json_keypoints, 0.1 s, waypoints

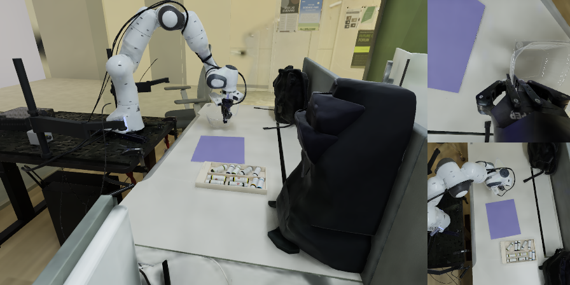R 489 273 61, -11 18 -98, -47 86 21, 8. Camera 682 -1194 570, -16 90 -41, 98 18 0
{"arm": {"points": [502.1, 250.9, 177.8, 495.1, 260.5, 57.6, 482.0, 284.6, 63.5]}}

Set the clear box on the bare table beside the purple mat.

{"arm": {"points": [512.3, 255.1, 168.3, 505.2, 266.1, 48.6, 495.5, 283.2, 52.5]}}
